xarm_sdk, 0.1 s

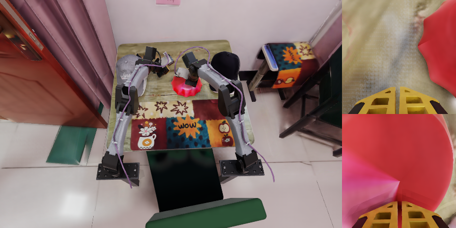R 510 -89 49, 39 3 -92, 87 -36 35, 0. L 608 51 47, 41 -62 -67, -89 -43 -15, 0. Camera -179 30 951, 46 1 -89, -2 -100 -2
right.set_servo_cartesian([510.2, -89.2, 49.2, 159.3, -9.7, 71.1])
right.set_gripper_position(0)
left.set_servo_cartesian([608.2, 50.9, 46.8, -167.6, -46.5, -73.4])
left.set_gripper_position(0)

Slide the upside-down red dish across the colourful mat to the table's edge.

right.set_servo_cartesian([505.4, -65.4, 34.2, 160.8, -13.3, 71.3])
left.set_servo_cartesian([606.6, 68.8, 40.3, -169.4, -45.7, -75.1])
